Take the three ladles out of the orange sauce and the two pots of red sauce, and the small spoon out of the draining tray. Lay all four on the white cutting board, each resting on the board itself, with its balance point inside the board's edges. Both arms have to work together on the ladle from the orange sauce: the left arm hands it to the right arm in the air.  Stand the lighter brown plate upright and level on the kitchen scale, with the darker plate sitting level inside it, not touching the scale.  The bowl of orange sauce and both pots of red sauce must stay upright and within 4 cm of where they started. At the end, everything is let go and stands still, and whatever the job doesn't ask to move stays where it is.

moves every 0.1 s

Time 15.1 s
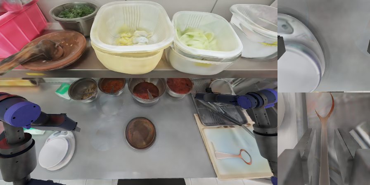C557 R610652341503581558600501494019e642624224 L410638279500600501600500498090e404624221

R500501506
R500501506
R500501506
R500501505
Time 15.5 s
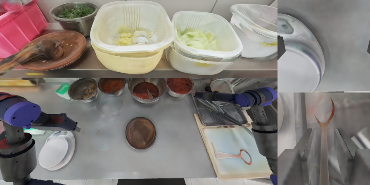C557 R610652343503581558600501494019e642624225 L410638279500600501600500498090e404624221

R500501504
R500501504
R501501503499499501500
R500500503
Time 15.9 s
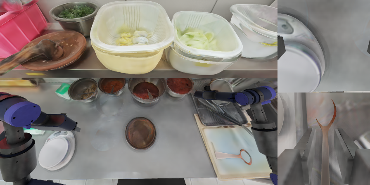C557 R609653344502581558600501495019e642623226 L410638279500600501600500498090e404624221

R501500503
R500502502
R500502501
R500502501
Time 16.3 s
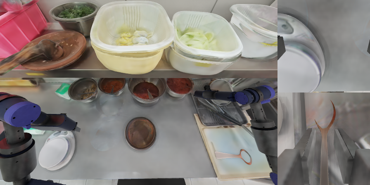C557 R610653345502582558600502494019e642623227 L410638279500600501600500498090e404624221

R500502502
R500502501
R500502501
R500502501
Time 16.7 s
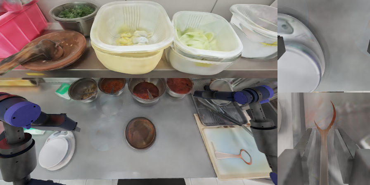C557 R610654346502582558600502494019e642623227 L410638279500600501600500498090e404624221

R500502501
R500502502
R500502502
hold
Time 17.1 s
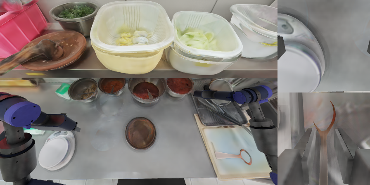C557 R610655347502582558600502494019e641623227 L410638279500600501600500498090e404624221

hold
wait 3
R500504501
R500508502501500499500
R501507501
